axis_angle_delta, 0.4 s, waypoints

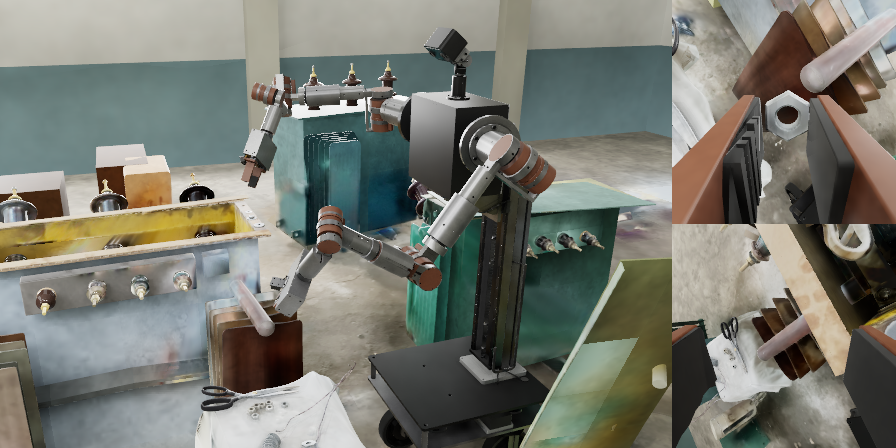R 583 -159 421, 46 33 -82, -45 -71 -54, 56. L 618 326 237, 24 -61 -75, -52 -74 43, 18. Camera 986 1739 978, -32 -88 -34, -94 34 0

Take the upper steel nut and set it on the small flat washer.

right position: 1.5 8.2 6.3; rotation: 0.80 0.48 -0.36 25.2; gripper: 5.6
left position: -0.5 -7.8 8.5; rotation: -0.99 -0.09 0.07 15.9; gripper: 1.4
